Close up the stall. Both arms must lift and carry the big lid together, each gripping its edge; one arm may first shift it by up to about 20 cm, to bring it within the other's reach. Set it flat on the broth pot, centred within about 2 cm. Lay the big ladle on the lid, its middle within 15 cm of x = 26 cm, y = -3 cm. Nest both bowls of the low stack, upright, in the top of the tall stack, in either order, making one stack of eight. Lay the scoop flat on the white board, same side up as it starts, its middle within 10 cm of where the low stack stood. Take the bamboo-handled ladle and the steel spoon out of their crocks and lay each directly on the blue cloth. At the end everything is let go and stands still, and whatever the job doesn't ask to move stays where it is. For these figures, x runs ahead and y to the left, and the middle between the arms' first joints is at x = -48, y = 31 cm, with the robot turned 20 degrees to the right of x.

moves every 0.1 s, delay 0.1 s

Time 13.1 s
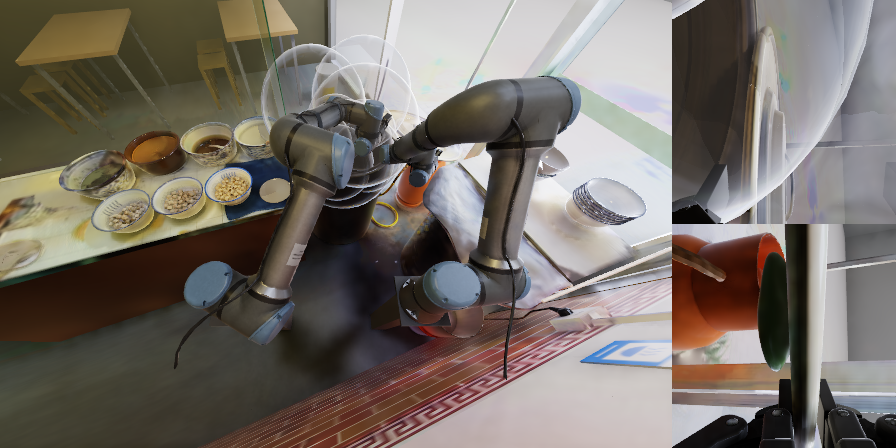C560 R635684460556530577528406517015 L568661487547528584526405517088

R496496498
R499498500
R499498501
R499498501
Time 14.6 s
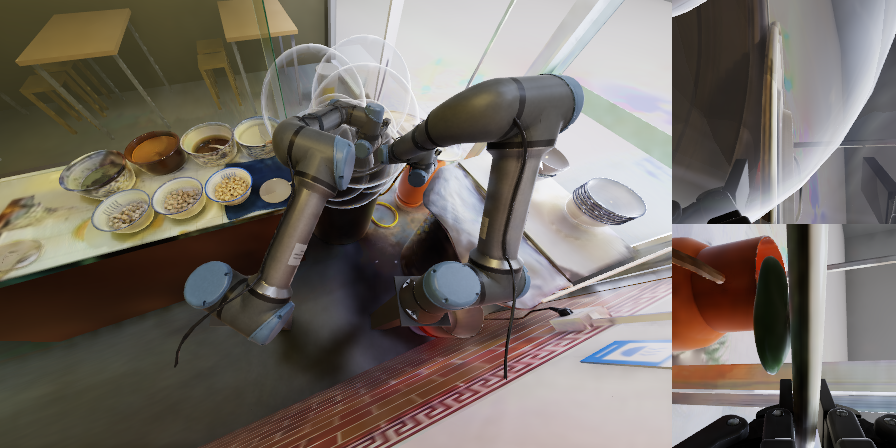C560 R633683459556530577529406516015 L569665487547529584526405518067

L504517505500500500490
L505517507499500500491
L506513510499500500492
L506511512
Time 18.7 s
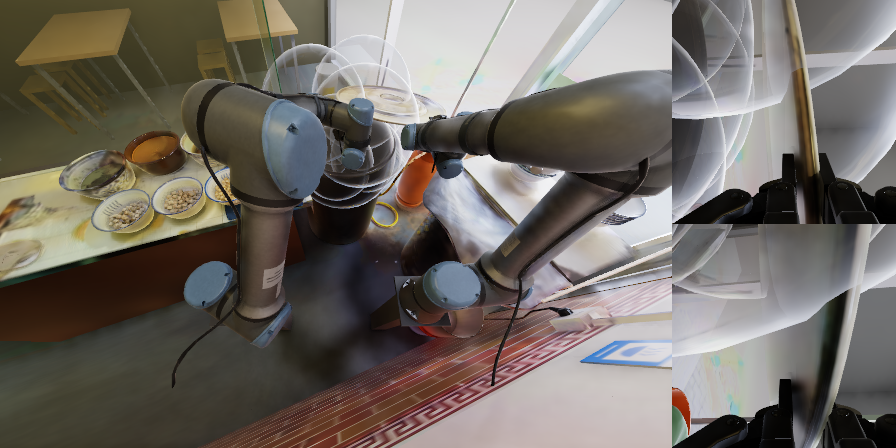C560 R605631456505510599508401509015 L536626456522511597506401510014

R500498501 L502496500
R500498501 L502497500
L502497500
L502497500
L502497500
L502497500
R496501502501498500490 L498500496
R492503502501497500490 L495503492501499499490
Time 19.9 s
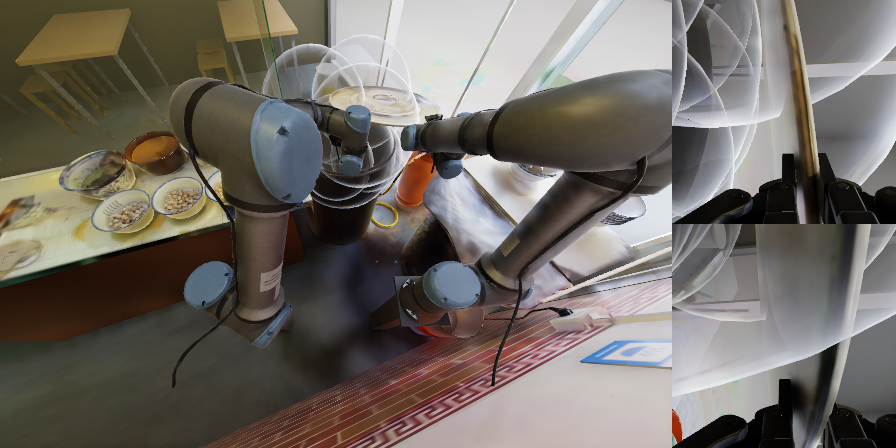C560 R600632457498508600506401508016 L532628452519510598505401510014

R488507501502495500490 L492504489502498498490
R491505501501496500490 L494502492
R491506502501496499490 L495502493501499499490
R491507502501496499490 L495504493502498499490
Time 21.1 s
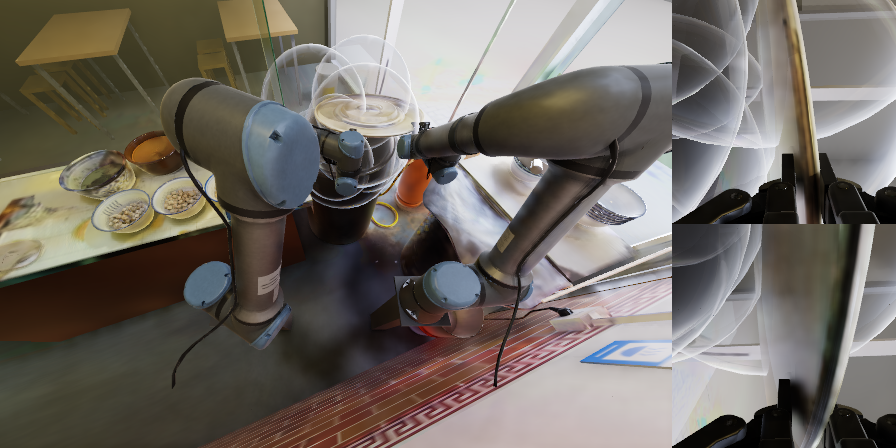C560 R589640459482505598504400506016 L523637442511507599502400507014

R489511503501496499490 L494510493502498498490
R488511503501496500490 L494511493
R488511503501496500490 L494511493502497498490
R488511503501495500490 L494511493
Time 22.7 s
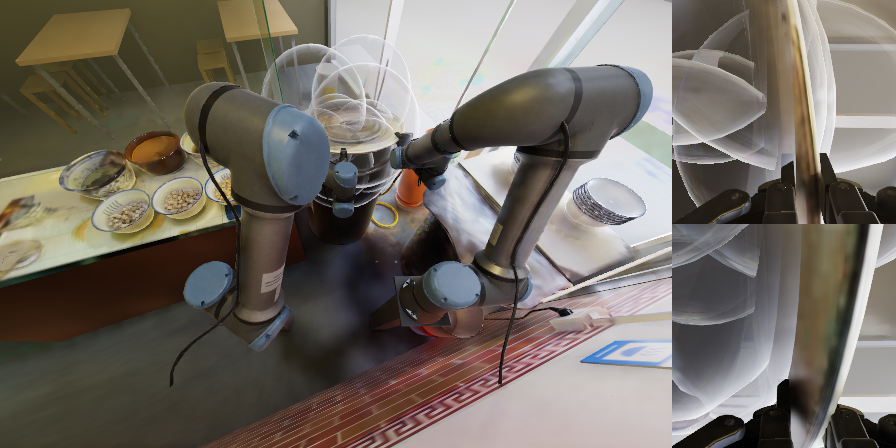C560 R575656462464502593500400503018 L513655433502503600497400503015

R489513503501496500490 L495514496502498499490
R489514503501496500490 L496514495
R490513503501497499490 L496513496502498499490
R490514503501497499490 L496513496
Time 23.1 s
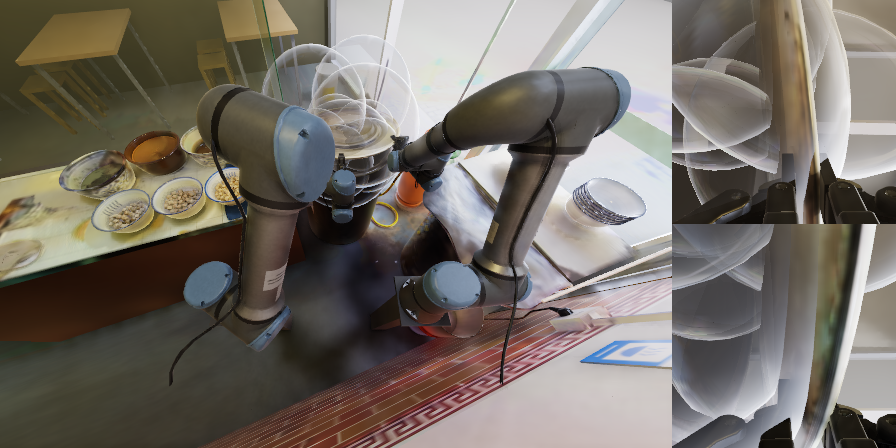C560 R571661463460502591500400502016 L511660431499502600497400502014

R492514503 L496514497
R492515502501497500490 L497515497501499499490
R494512502 L498511499
R496512501498498496490 L499512499495499500490
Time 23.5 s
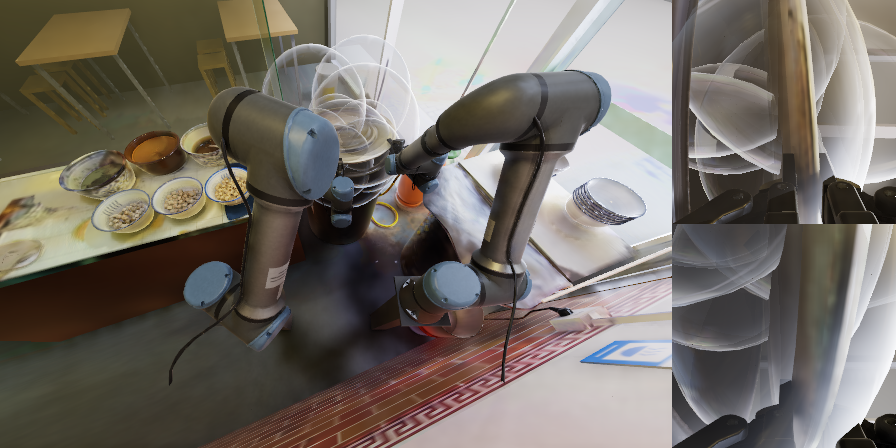C560 R569666464457501590499400501015 L510665430498501600496400501013

R499513500495499491490 L500513500490500501490
R500512500494500490490 L500512501490500501490
R500504501494500489514 L501505502494500500490
R500498501493501488511 L500502502495500500490
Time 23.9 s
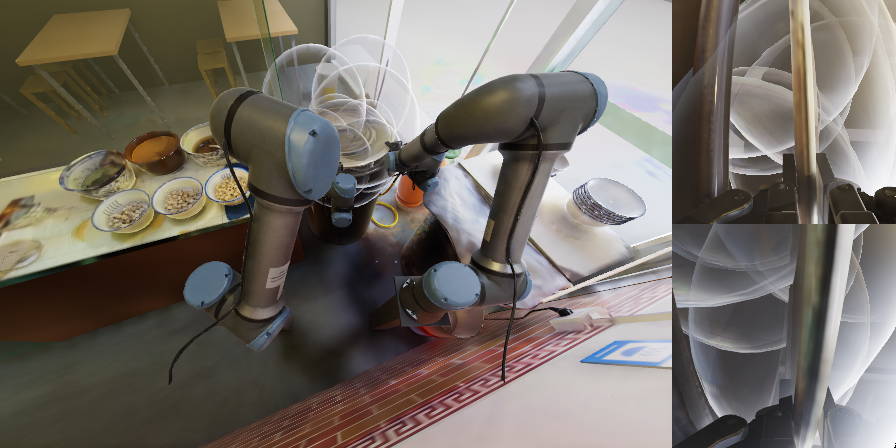C560 R568670464456510589490401506015 L509670430497511599497401511013

R504498498493500488514 L500501502496500500490
R510500495495500490508 L500502501
R515503493495500491500 L500503501499500500490
R516502493496500492500 L500503501
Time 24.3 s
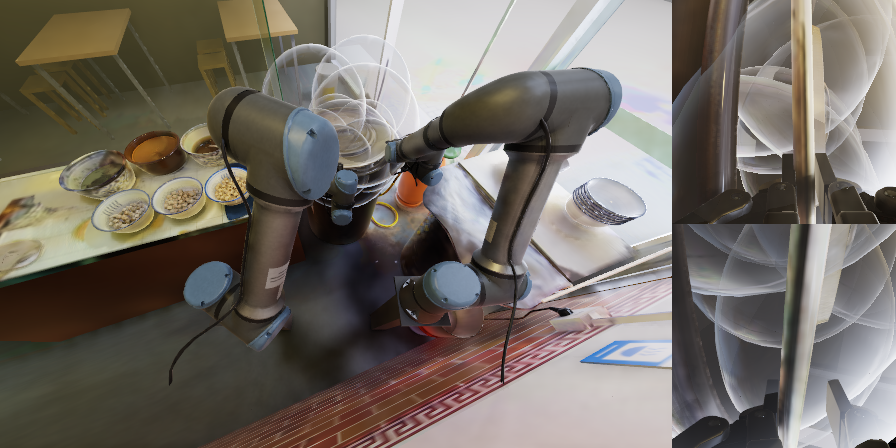C560 R570670463458524588477404515030 L510671430498516599498401515014

R516500493497500493500 L500502501498499500490
R516499493498500494500 L500502501
R514499493498501495500
R511494495
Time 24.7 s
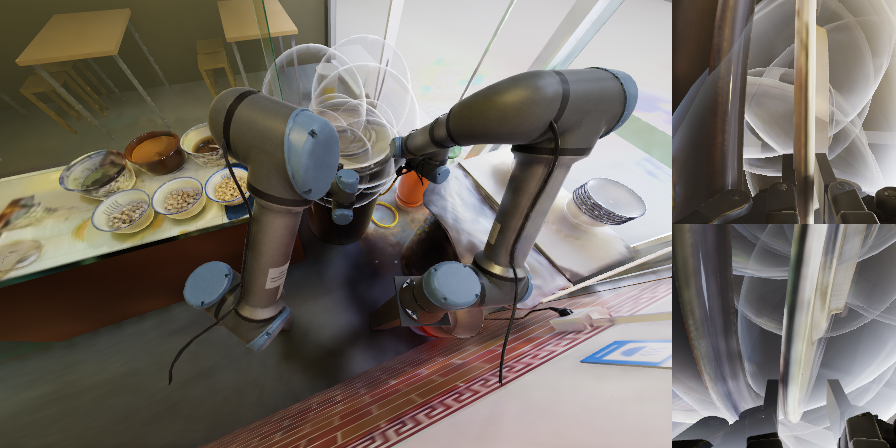C560 R575671460461531587468407519030 L510672430497518598498402517014

R509489496
R509486496
R508485495
R509486496
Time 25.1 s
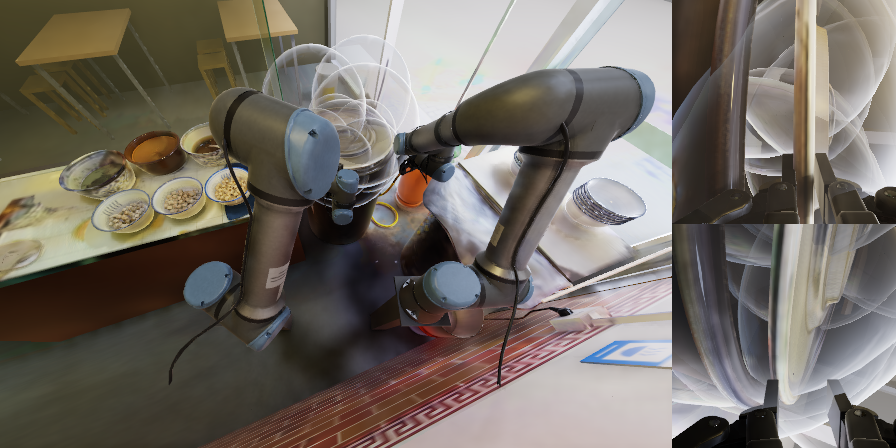C560 R578667458462532587467408520030 L510673430497517598498402517014

R506489497
R505489498500500500512 L500500501496500500514
R502486500500500500512 L500500501492500500509
R502483500500500500511 L500500501489500501509
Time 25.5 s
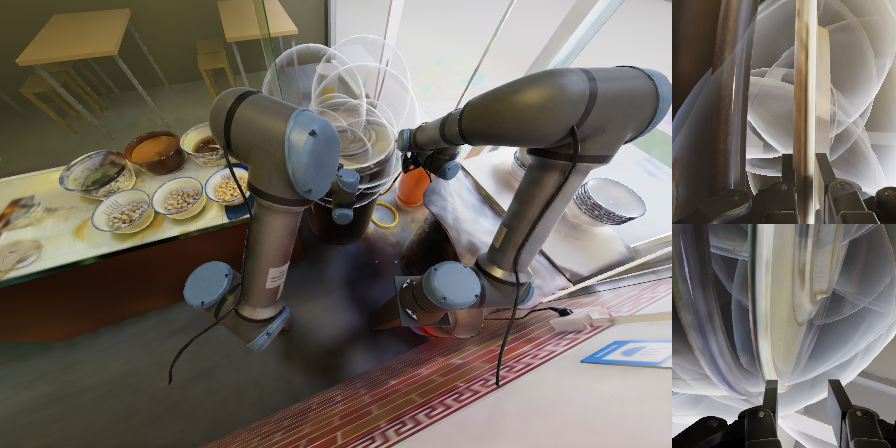C560 R579663457461532586467408520036 L510673430497520598498402520018

R502483500 L499498501490500501500
R502487500 L499498501493500501500
R502487501500500500512 L499498501492500500508
R501486501500500500512 L500499501490500500508
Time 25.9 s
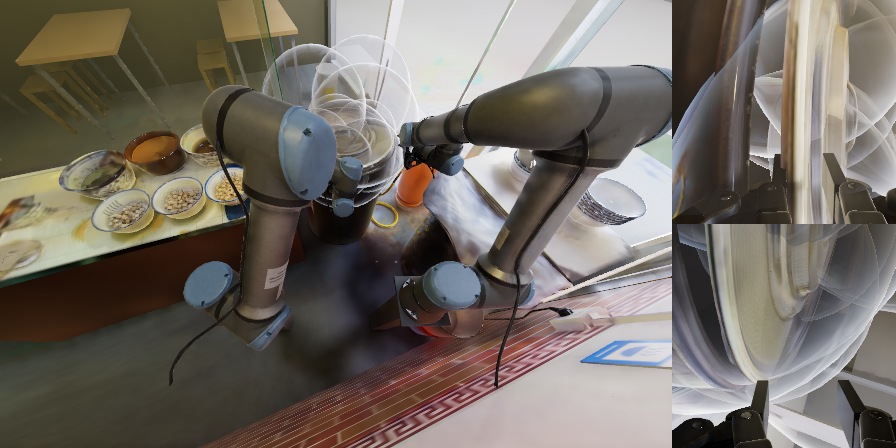C560 R579657457461532586467408520042 L509673430496532595499405532023

R501483501500500500511 L500498502488500501507
R501486500 L500498501490500501500
R500486501500500500512 L500498502489500501506
R500485501500500500512 L500499502486500501506
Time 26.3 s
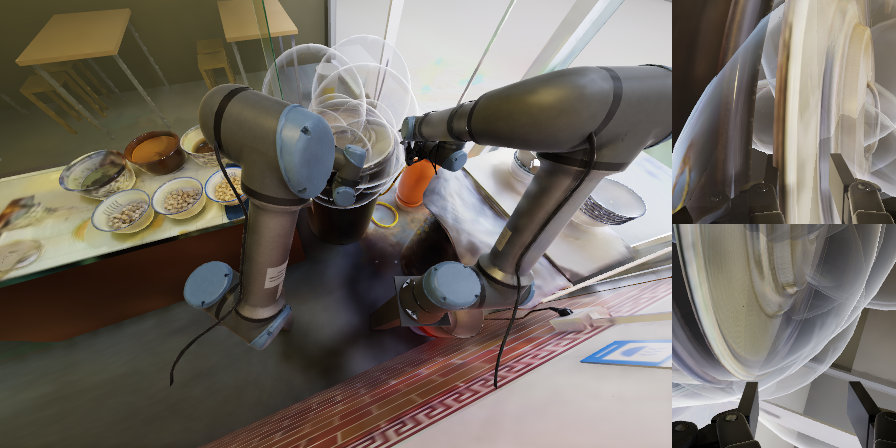C560 R579652457461533586467408520054 L510673430496544589501410544031

R499485502501500500511 L500498502486500501505
R499492501 L499501501484500501505
R500497501 L499502501482500502505
L499497498486500501506
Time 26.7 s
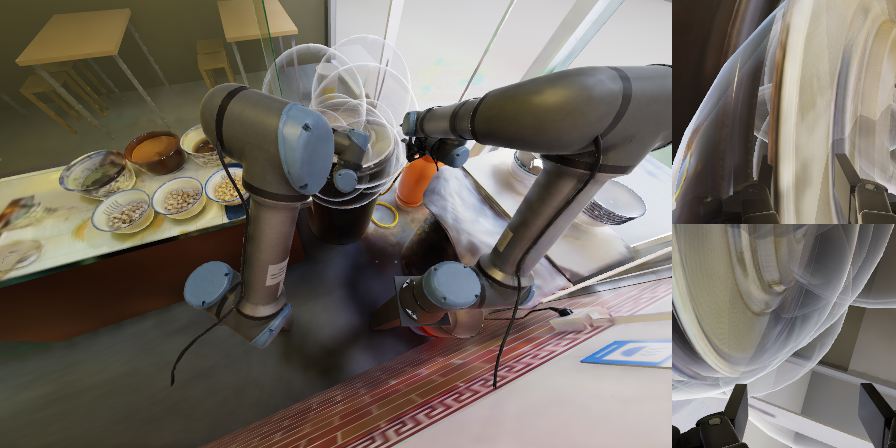C560 R579648458461532586467408519066 L510673431495560580502420560040

L500493492494500501500
L500489487
L501488487
L501487487
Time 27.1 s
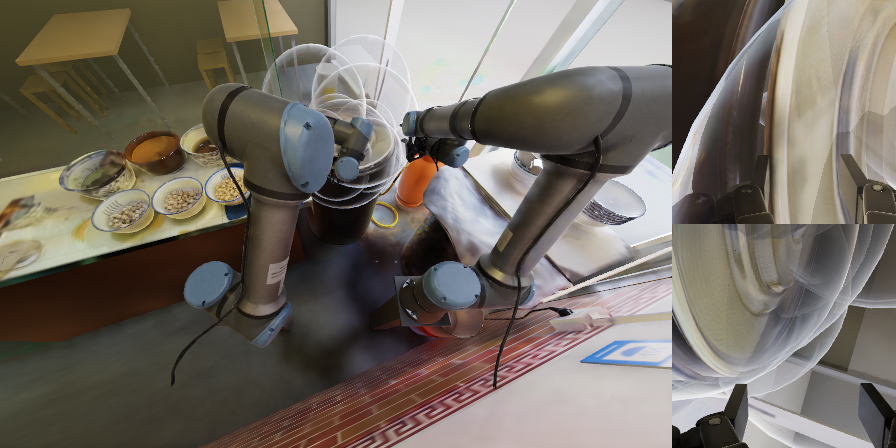C560 R579648458461532586467408519066 L510671428494567574503426567043

L500488488
L500486490
L500485491
L500485491
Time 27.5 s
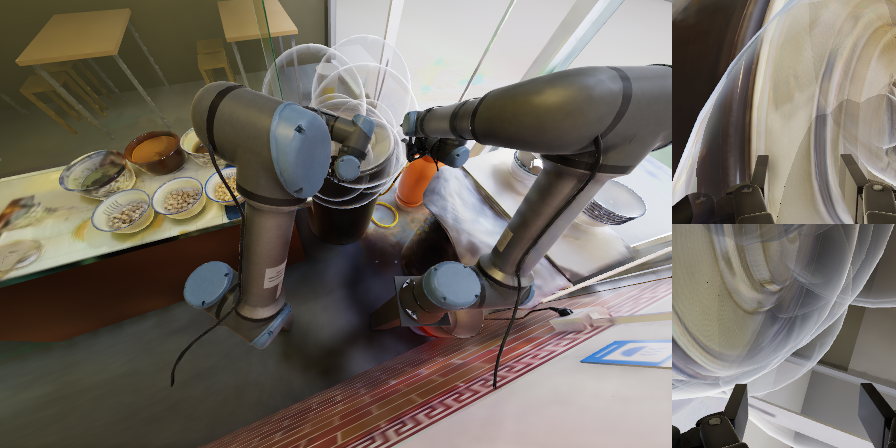C560 R579648458461532586467408519066 L510666425494567574503426567043

L500489494
L500489494
L500488493
L501484492
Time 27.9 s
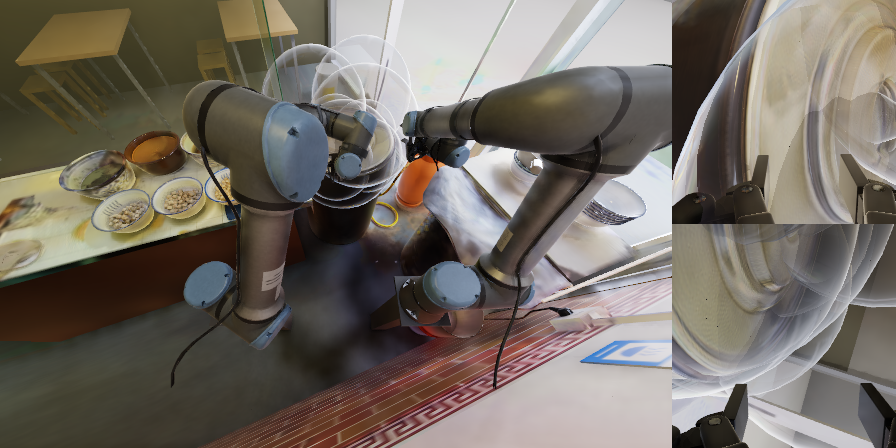C560 R579648458461532586467408519066 L510662422494567574503426567043

L501484492
L500489494
L500488494
L499488494
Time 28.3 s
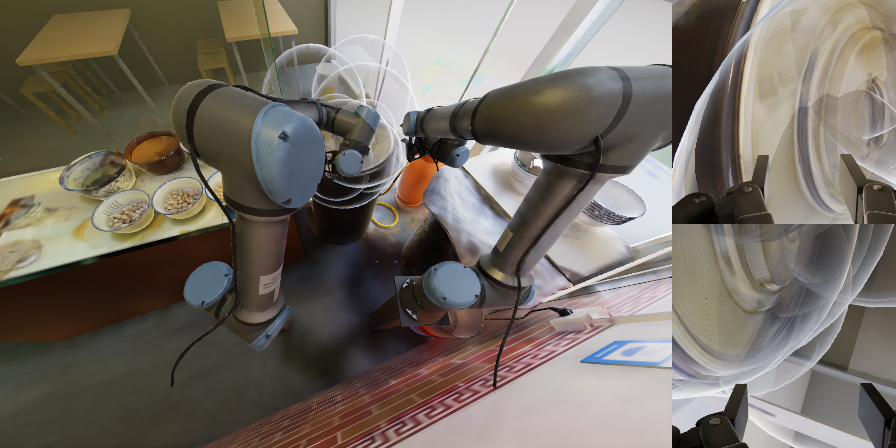C560 R579648458461532586467408519066 L510657420494567574503426567043

L500486492
L500487494
L500489494
L499489495
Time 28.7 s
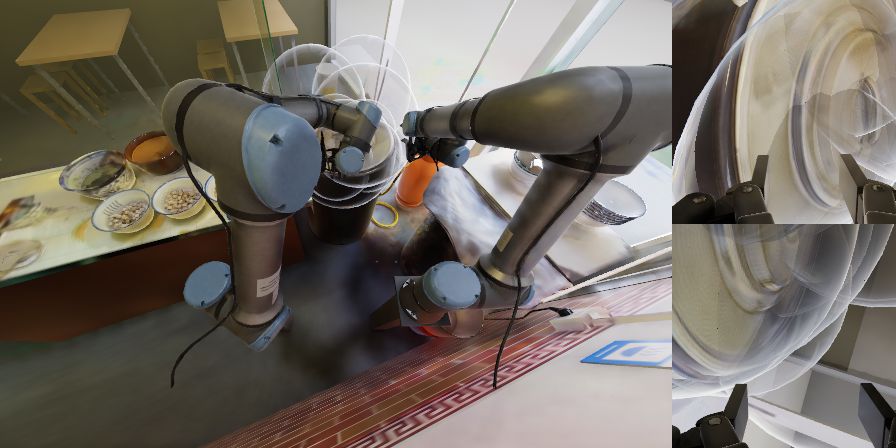C560 R579648458461532586467408519066 L510653418494567574503426567043

L500491495
L500492495
L500493496
L499492496
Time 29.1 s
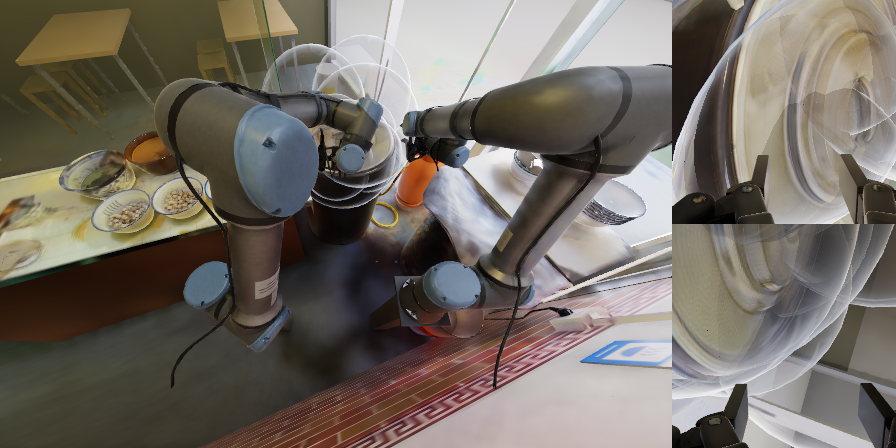C560 R579648458461532586467408519066 L510650417494567574503426567043

L500493497
L500493497
L500494497
L499495497
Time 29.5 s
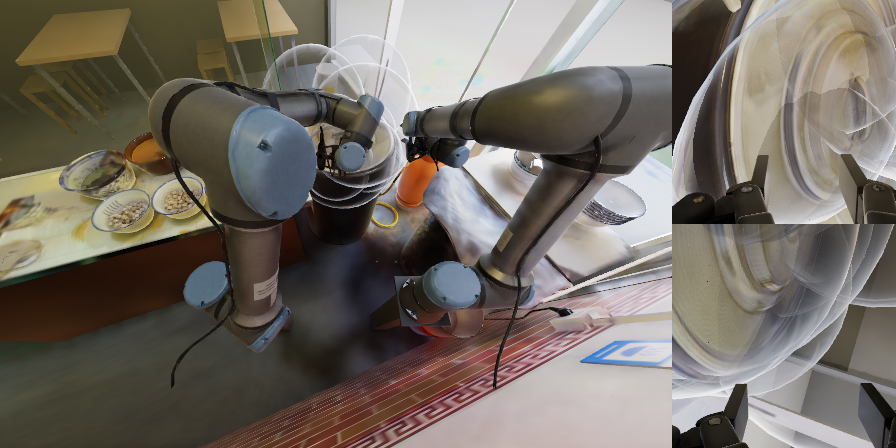C560 R579648458461532586467408519066 L510648416494567574503426567043

L500495497
L500496497
L500496497
L500496498
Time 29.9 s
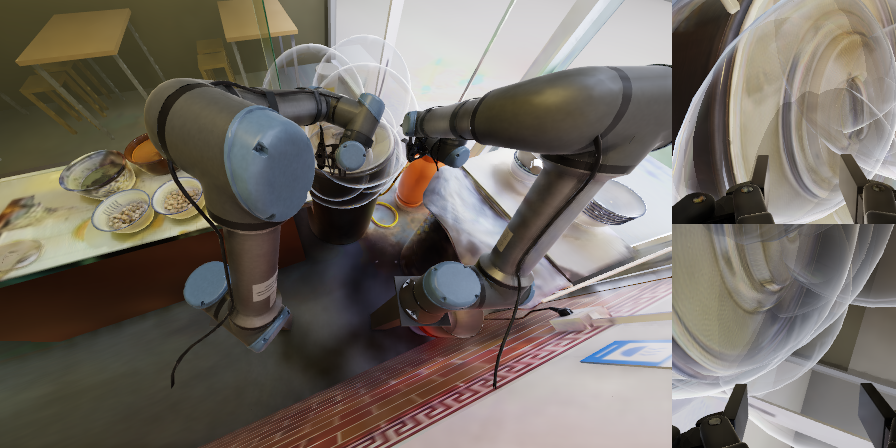C560 R579648458461532586467408519066 L510646415494567574503426567043

L500496498
L500496498
L499497498
L499497498
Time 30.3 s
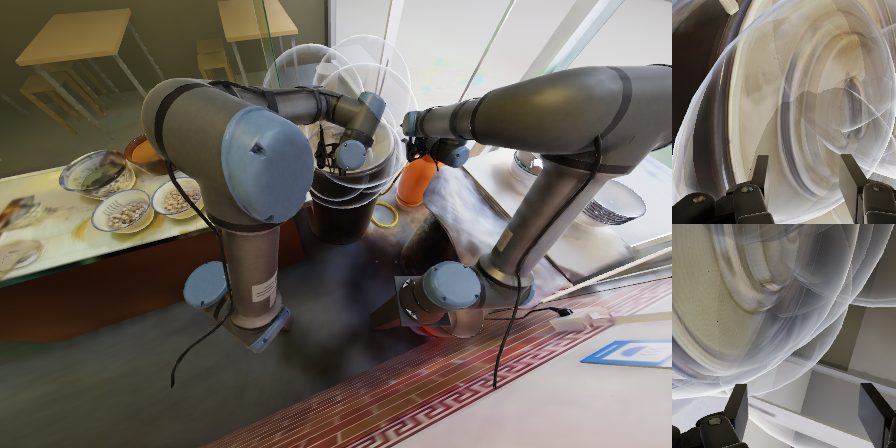C560 R579648458461532586467408519066 L510645414494567574503426567043

L500497498
L500497498
L500497498
L499496498
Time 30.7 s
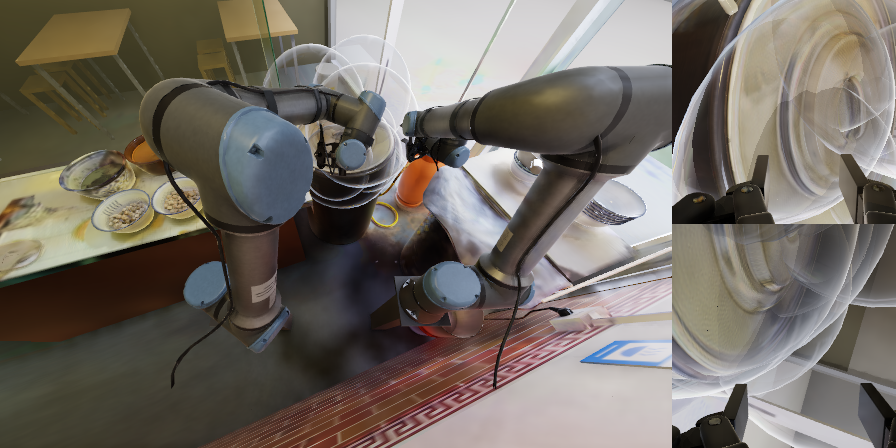C560 R579648458461532586467408519066 L510645414494567574503426567043

L499496498
L500497498
hold
hold
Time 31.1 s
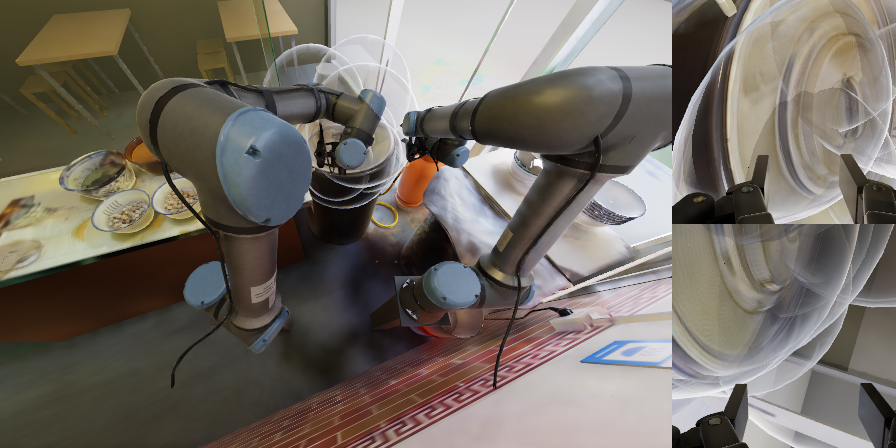C560 R579648458461532586467408519066 L510644414494567574503426567043

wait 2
L500499500
L501498502501500497500
L503496506501501495500
L505493510502501492500
L507490514503502491500
L509485517505502488500
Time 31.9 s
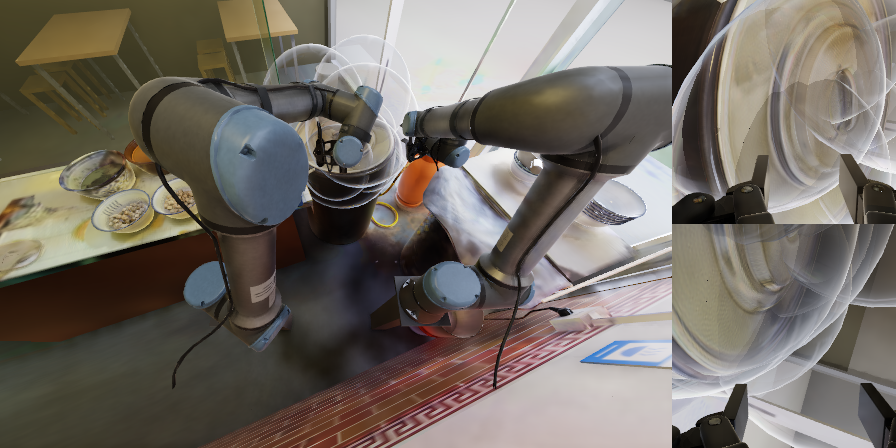C560 R579648458461532586467408519066 L512642416500566575499425566043

L510482519505503486500
L511477521506503484500
L511471524508505483500
L511464525509506482500
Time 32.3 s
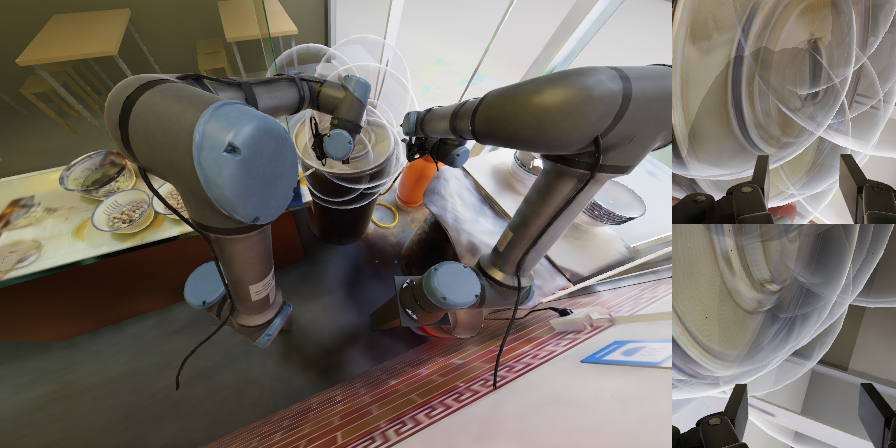C560 R579648458461532586467408519066 L516634423514559580487421560043

L510458525510507482500
L509451525512508481500
L507445523514510482500
L504439520515511482500
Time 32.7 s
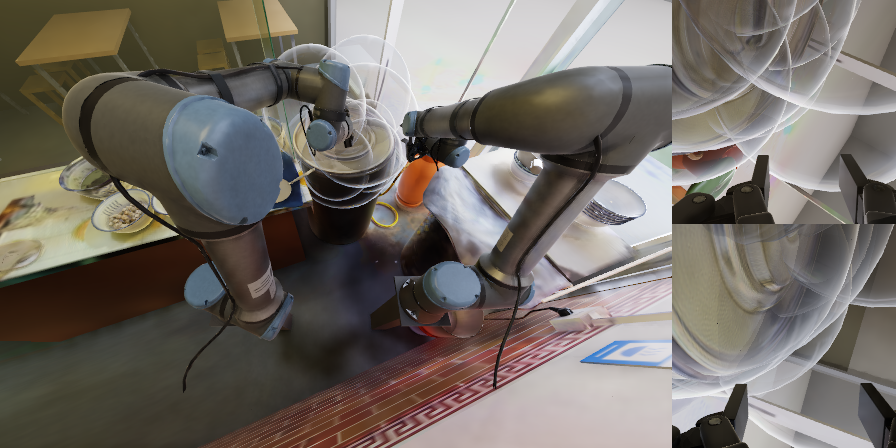C560 R579648458461532586467408519066 L520618432534542584473418551043

L502433515516512484500
L499429510518513485500
L496426503519515487500
L493426496520516490500
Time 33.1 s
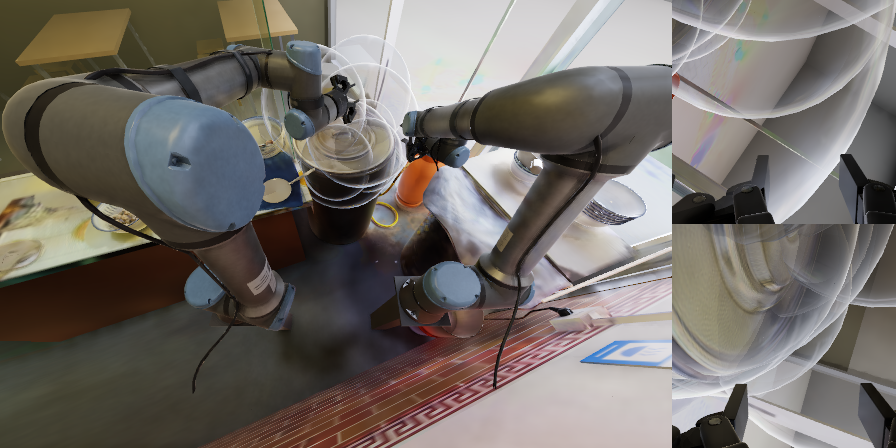C560 R579648458461532586467408519066 L521593437554515583463415539043

L490427488521517493500
L488431480522518496500
L485437472523518499500
L484445466523518503500
